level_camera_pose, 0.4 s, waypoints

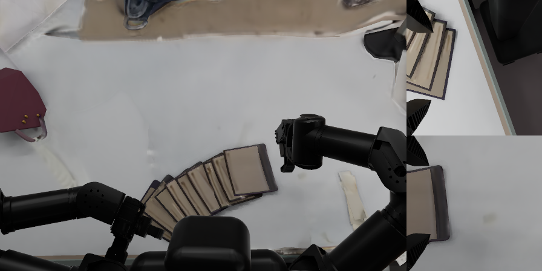R 243 1087 455, -4 100 6, 5 7 -100, 94. L -204 1088 215, 2 100 8, -93 -1 36, 94. Camera 1198, -2 90 44, 100 2 0
R561772364496600506505507400094 L449772304502600508407499536094

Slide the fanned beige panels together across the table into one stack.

R560773364498600503515503401094 L450773302501600503411499545094
